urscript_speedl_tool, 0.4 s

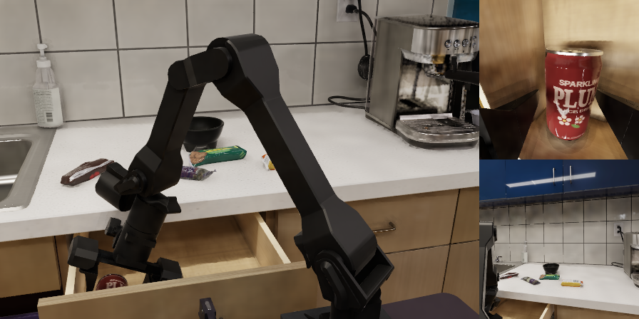R -214 502 673, -40 90 -15, 88 42 22, 72. Camera 572, 0 35 94, 100 0 0

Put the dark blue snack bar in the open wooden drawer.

speedl(in_tool([-0.002, -0.003, -0.001, 0.00, 0.00, 0.00]), a=5)
rq_move(41)
